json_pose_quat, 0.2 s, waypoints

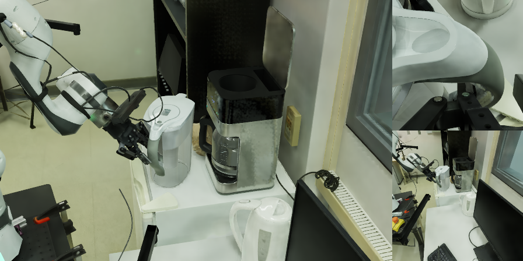R 475 50 170, 57 -41 -71, -70 -69 -16, 40. Camera 130 -1089 1005, 34 78 -53, 92 -40 0
{"arm": {"position": [0.475, 0.050, 0.170], "rotation": [0.074, 0.841, -0.385, 0.373], "gripper": 0.040}}

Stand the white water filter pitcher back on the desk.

{"arm": {"position": [0.485, 0.050, 0.167], "rotation": [0.066, 0.838, -0.386, 0.379]}}
